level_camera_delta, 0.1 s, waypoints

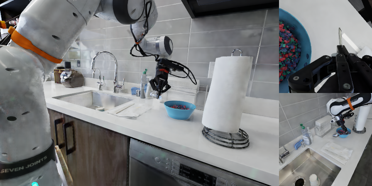R 108 173 718, -16 83 -53, -93 -30 -19, 3. Camera 460, 1 21 98, 100 -3 0

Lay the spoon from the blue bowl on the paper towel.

R458514509498515503498
